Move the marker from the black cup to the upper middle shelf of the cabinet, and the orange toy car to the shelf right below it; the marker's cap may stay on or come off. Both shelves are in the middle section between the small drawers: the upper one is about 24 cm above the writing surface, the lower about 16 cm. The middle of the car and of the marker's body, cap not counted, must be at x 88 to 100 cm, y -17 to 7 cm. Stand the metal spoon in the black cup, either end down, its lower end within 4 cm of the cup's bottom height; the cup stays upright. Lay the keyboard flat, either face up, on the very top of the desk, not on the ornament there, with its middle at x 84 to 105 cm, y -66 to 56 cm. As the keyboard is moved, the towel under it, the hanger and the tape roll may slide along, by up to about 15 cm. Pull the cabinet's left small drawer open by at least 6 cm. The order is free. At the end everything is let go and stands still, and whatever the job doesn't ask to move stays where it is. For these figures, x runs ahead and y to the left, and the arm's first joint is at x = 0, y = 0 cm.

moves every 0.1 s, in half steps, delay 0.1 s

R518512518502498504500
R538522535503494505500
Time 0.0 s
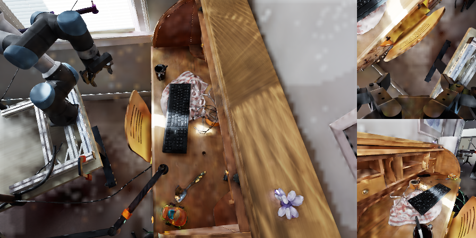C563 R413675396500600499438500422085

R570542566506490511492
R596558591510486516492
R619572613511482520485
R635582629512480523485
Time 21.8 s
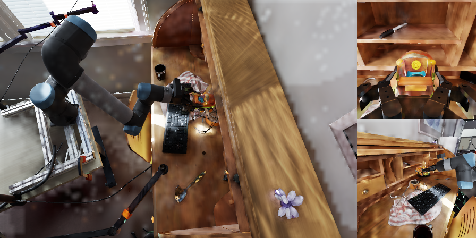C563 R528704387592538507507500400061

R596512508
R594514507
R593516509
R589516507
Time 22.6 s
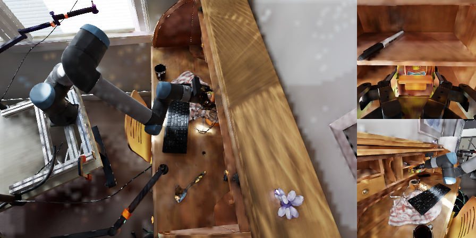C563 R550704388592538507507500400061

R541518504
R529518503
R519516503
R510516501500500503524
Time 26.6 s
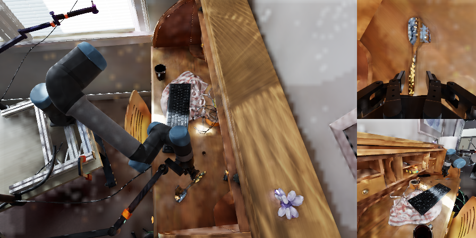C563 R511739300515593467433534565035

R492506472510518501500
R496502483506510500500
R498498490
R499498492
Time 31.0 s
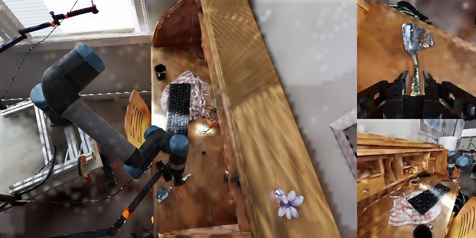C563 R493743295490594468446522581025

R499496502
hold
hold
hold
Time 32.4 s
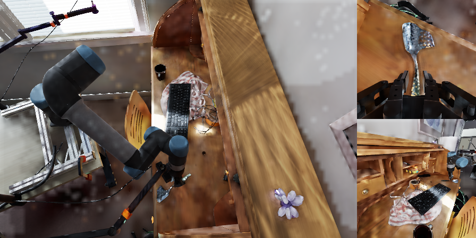C563 R493745294491594468446523581025

R492546485
R493544486
R494534489
R494526492
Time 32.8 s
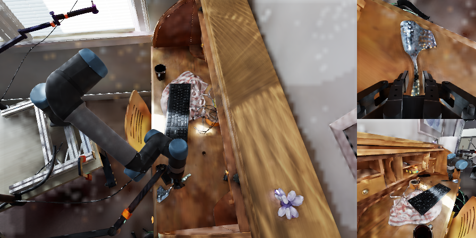C563 R492750292491594467446523581025

R494520495500500500489
R495514496500500500489
R494512498502500501480
R496510499502500501480
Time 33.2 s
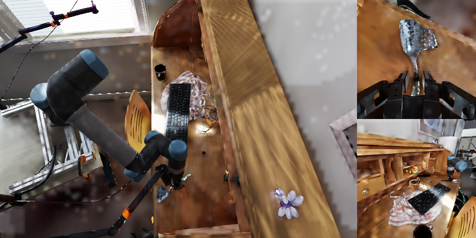C563 R492752292491594467446523581020

R496506499502502501484
R497502500502502501485
R497496503500502500489
R497496503500502500489
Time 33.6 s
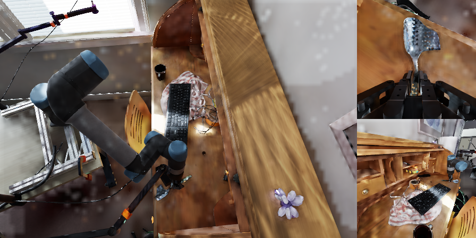C563 R492752291491594468446523581011

R497496503500500500489
R497496503
R497496503
R497496503
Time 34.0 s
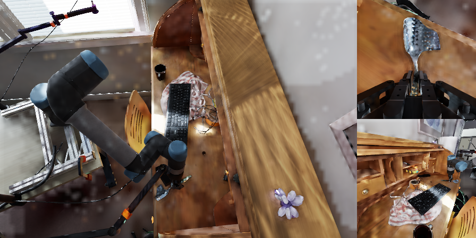C563 R492752291491594467446523581011

R497496503
R497496503
R497496503
R497496503
R498474509
R501450514
R503422537497496503490
R504396556493492502490
R502394605483474501490
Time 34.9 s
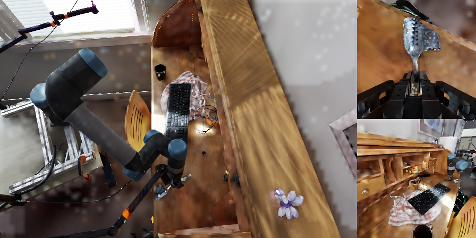C563 R491748294491594467445522581011

R498400646472460502490
R494410685462444501490
R489418712456434502490
R487424726451428502490
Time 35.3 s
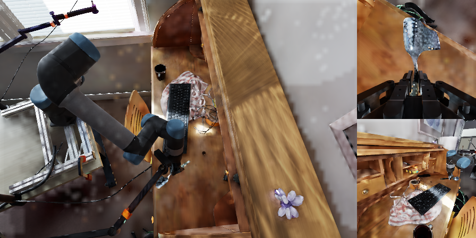C563 R491739308495591458434528570011

R485426735449426501490
R484426739448424503490
R483428741448424503490
R482428743448424503490
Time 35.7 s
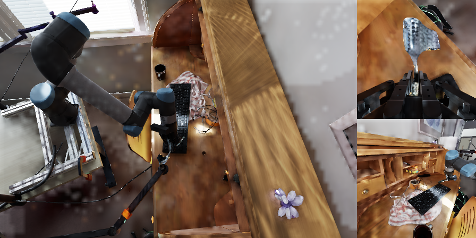C563 R490732336509580441416538539011

R482428745449424501490
R482428745449424501490
R482428745449424501490
R482430745449424501490
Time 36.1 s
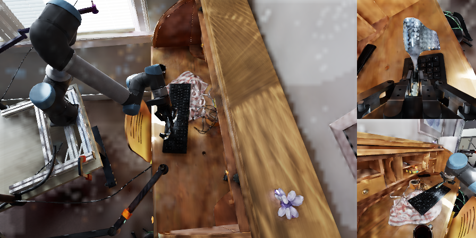C563 R488725365529567431409541502011

R482430745449424501490
R480432747449424501490
R480436747448424503490
R479438748448424503490
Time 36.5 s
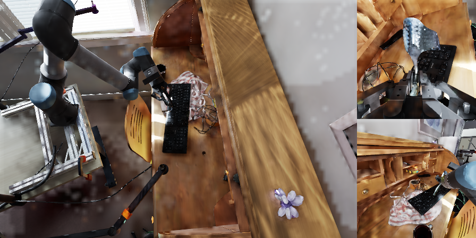C563 R486717394551553432414537465011

R479438748448424503490
R478440750448424503490
R479438751449424501490
R480440741451426502490
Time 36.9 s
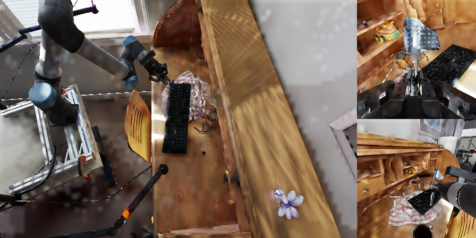C563 R484710424570540441430524432011

R481442734453430502490
R484450703459440502490
R486456675466448500490
R491468624477464499490
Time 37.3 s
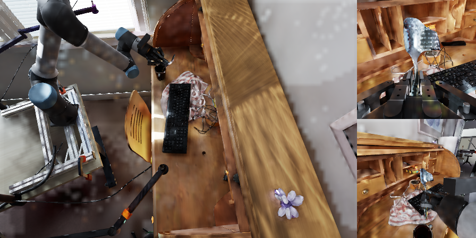C563 R482704451585531457453507412011

R493476581486476498490
R496484547493486499490
R498488527497494500490
R500490516
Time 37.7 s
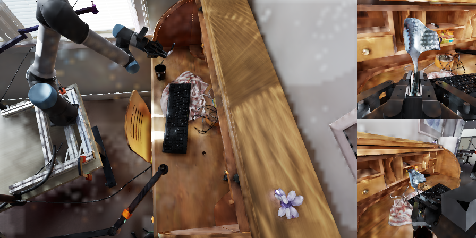C563 R481702462590528465464500407011

R499492510
R499492507
R500492503
R500492500
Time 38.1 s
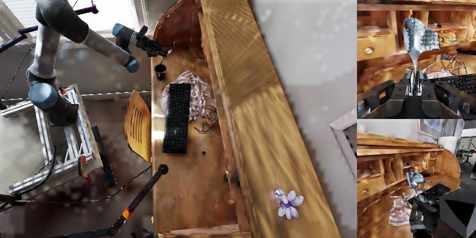C563 R481702464590528466465499406011

R501492498
R500494497
hold
hold
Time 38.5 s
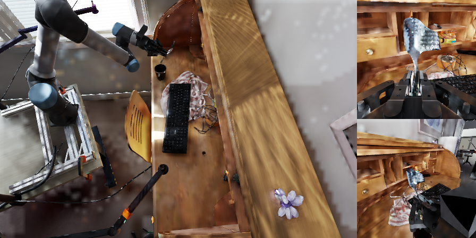C563 R481701464590528466465500406011

hold
hold
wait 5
R503512505489496504490
R505522510478492507490
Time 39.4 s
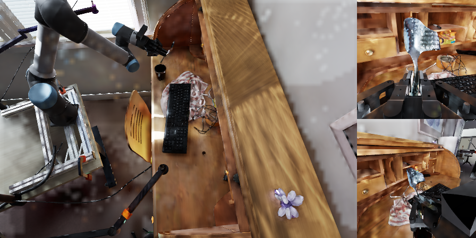C563 R481701464590528466465500406011

R502548513475492508490
R501572514475492508490
R494592513482494506490
R488606514489496504490
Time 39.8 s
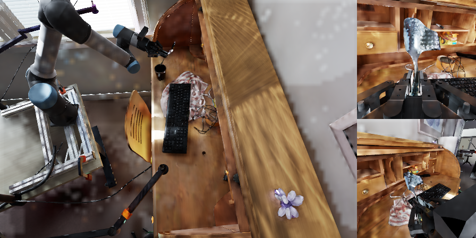C563 R481705464590527466467490406011

R485602511495498503490
R484594510
R482584508
R479578509
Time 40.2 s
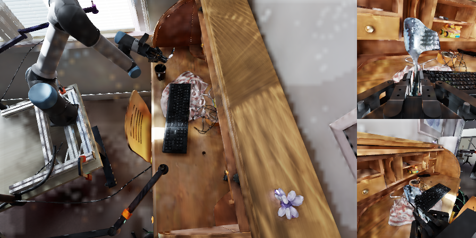C563 R480717465590527466468487406011

R479572509
R479568509
R484552507
R489536506
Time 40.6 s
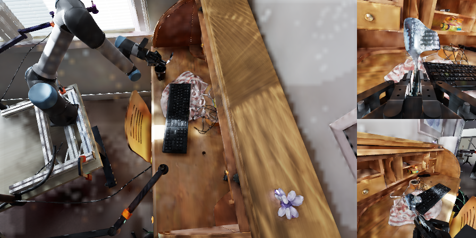C563 R478725466590528466468487406011

R493524505500498500527
R496514505500498500527
R496510505500500500527
R498508506499500502527
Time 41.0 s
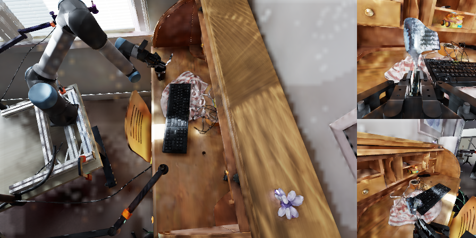C563 R477728466590527466469487406020

R499508504499500502518
R499506504
hold
hold
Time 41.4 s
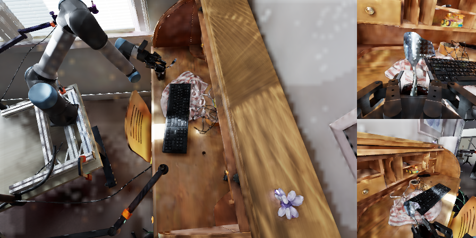C563 R476729466590528466469486406037

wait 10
R482484506
R464468511
R450442518
R439420522
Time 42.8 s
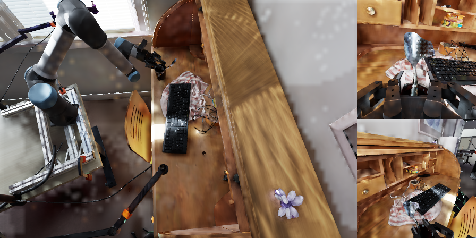C563 R475727467590528466469486406037

R471388528502494504500
R503362534505490507500
R572380546510480516500
R629406555513470525500
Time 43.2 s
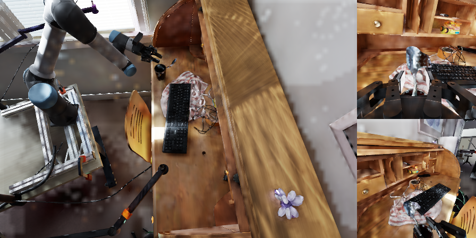C563 R471716470590529468470487405037

R677432565516464530500
R705452568519460533500
R719460570520458535500
R725464569520458535500
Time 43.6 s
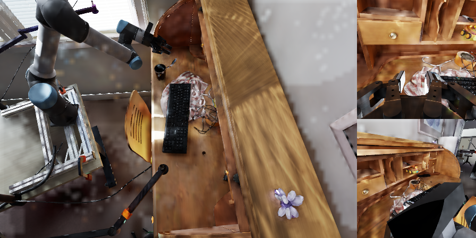C563 R490707478589541482485490402037

R706472561518462531505
R684482553516466527505
R652502538511476520505
R624520527508484515505
